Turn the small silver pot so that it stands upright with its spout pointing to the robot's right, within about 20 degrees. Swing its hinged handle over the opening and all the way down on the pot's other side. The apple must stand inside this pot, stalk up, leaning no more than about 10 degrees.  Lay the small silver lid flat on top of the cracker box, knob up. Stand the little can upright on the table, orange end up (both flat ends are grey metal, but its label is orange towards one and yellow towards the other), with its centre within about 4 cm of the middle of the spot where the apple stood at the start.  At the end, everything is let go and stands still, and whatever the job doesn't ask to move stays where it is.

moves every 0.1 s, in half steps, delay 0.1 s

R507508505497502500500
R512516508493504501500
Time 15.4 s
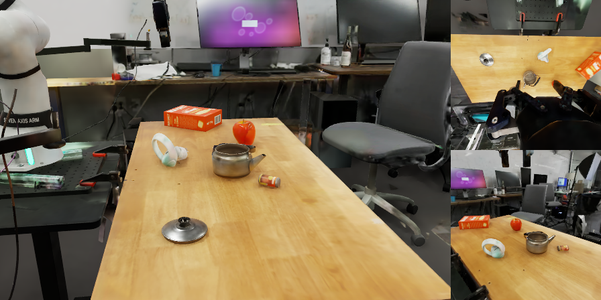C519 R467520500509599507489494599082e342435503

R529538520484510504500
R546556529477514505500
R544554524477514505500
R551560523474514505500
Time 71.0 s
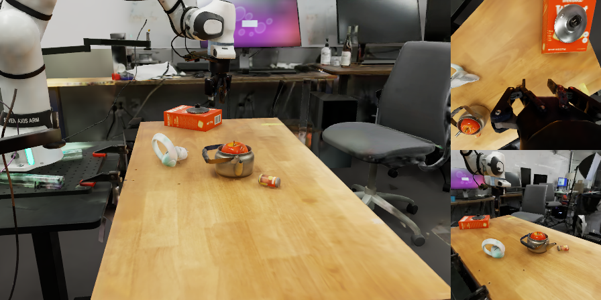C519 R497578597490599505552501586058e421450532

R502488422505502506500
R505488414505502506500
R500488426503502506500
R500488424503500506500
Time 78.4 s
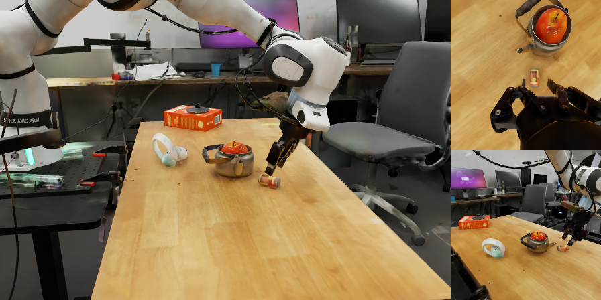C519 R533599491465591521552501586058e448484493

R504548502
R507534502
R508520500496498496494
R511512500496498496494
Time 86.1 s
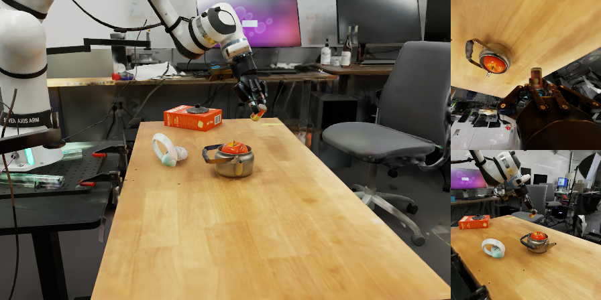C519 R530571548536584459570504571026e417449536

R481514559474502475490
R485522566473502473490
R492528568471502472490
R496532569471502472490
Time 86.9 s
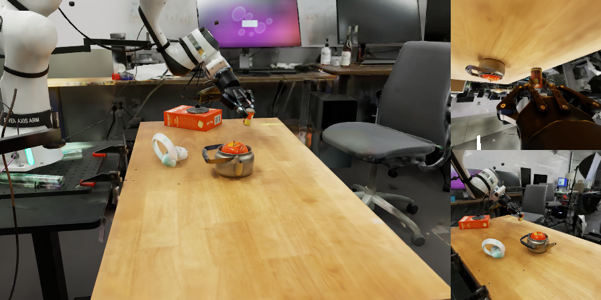C519 R524581569551561440576501565026e415462557

R508560539482498484490
R509544524485496490490
R509538513489496494490
R510532507492496497490
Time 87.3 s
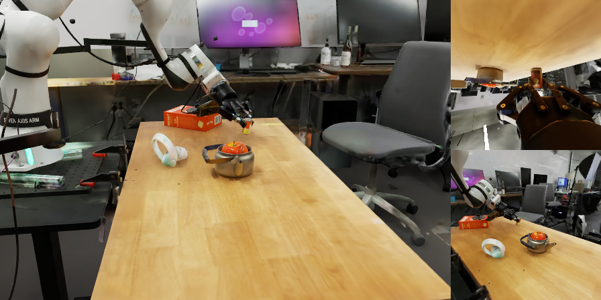C519 R524590574554555436577499564026e416472565

R507528502493496498490
R504524502493496498490
R501522499494496500490
R501520499494496500490
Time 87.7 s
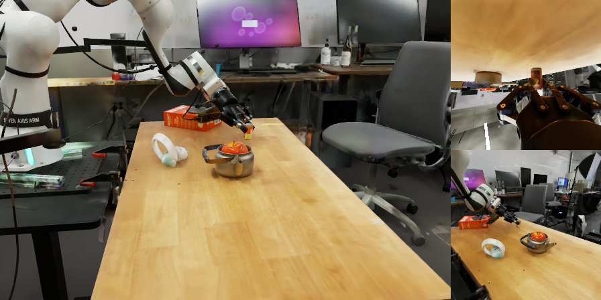C519 R525594575555553435577499564026e417477567

R500518497494496500490
R499518499496496501490
R499518499496496501490
R499514499496496501490
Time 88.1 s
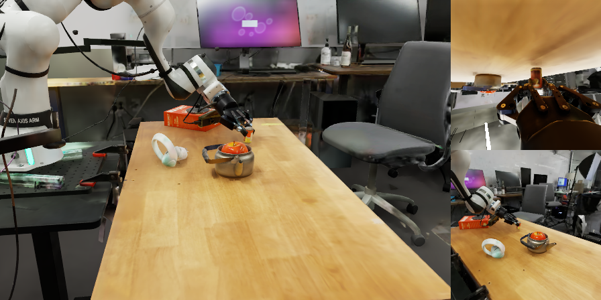C519 R525597575555553435577499564025e418479568

R499508499496496501490
R497504497496494501490
R497502497496496501490
R497500497497496503490
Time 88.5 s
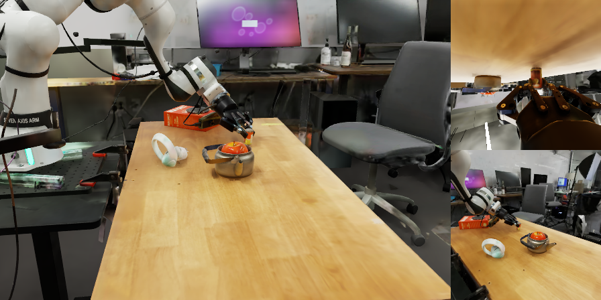C519 R525598575555552435577499564025e418480568

R497500497497494503490
R497500497497494503490
R497500497497496503490
R494502497
R494502497
R496500498
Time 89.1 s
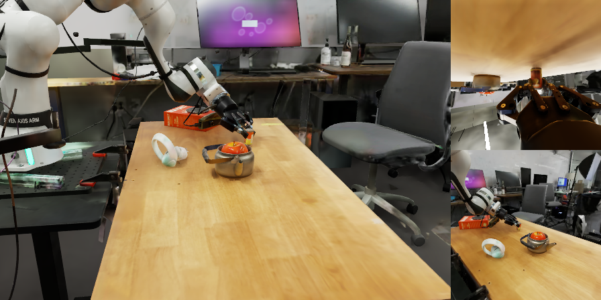C519 R525598575556552435576500565025e418480568

R496500501
R496500501
R497498503
hold
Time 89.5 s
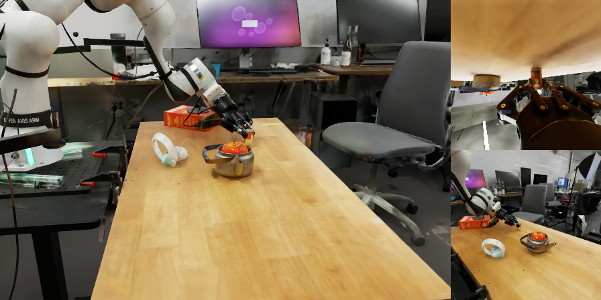C519 R525598575556552435576501565025e418480568

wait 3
R499498501500500500518
R497498500500500500518
R497500500500500500536
R499500499500500500530
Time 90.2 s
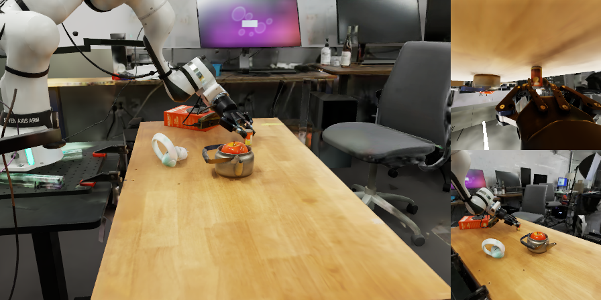C519 R525598575556552435576501565041e418480568

R496492504500500500521
R493484507500500500513
R485460516500500500505
R478438523
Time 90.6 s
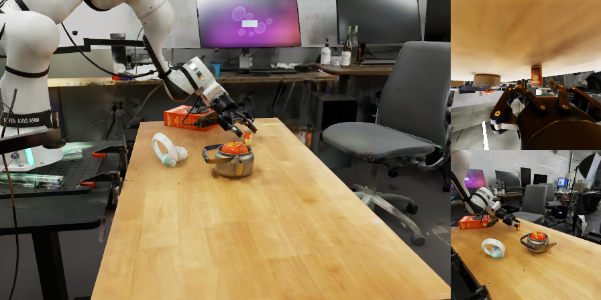C519 R524596576556552436575500566062e417478568

R472406526500500500510
R467382523497502500509
R468378516497504500514
R469386507499506501507
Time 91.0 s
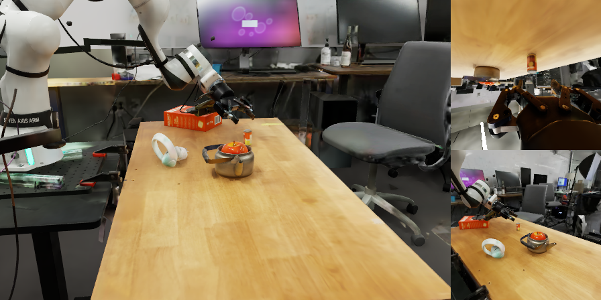C519 R522582582558552437574499568074e413470566

R475418499499506501508
R478446493497506503500
R482474489497506503500
R485492490497506503500
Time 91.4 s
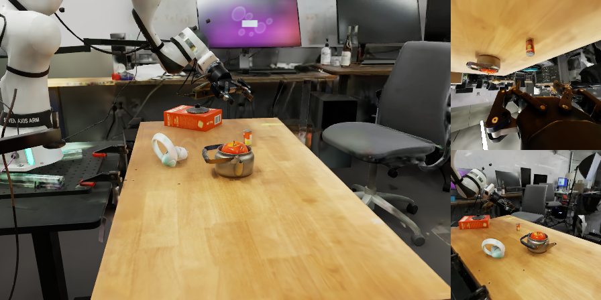C519 R520570583558552438573499568082e410463563

R486500491497508503500
R488500492496508501500
R489498494497506500500
R492498494499506501500
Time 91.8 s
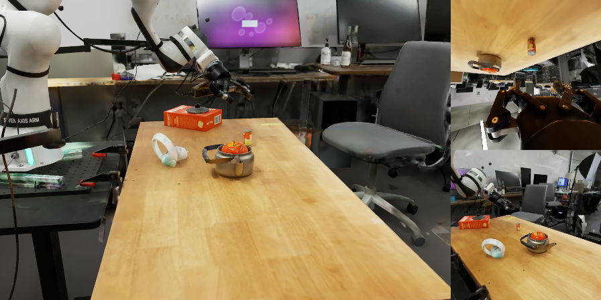C519 R519570582558552437574500567082e409462562

R493500495
R496500498
hold
hold
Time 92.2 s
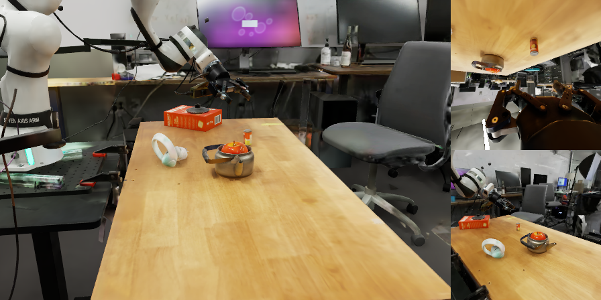C519 R518571581556552436575501566082e409462562

R504498502
R506498503
R506498503
R504498502
hold
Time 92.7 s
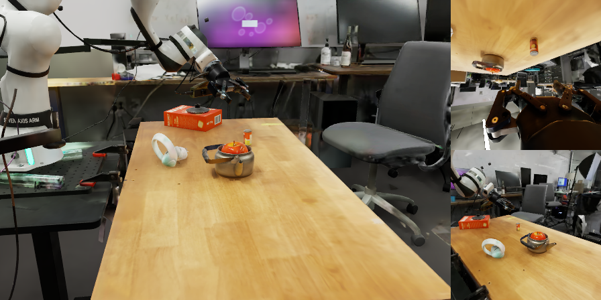C519 R518570582556552436575500566082e409462562

hold
hold
hold
hold
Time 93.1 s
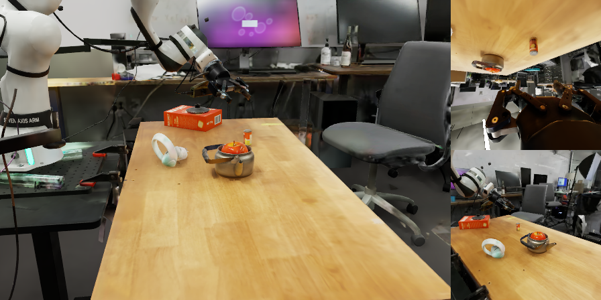C519 R518570582556552436575500566082e409462562

hold
hold
hold
hold
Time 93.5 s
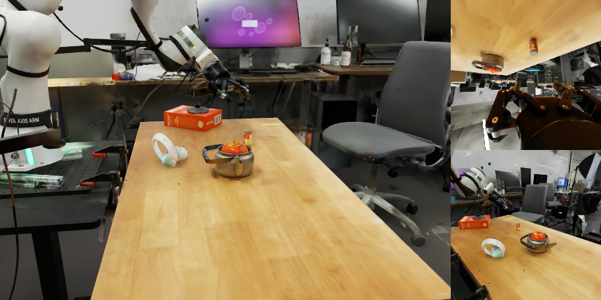C519 R518570582556552436575500566082e409462562

hold
hold
hold
hold
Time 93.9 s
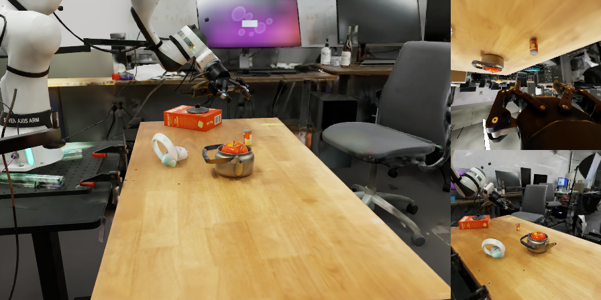C519 R518570582556552436575500566082e409462562

done
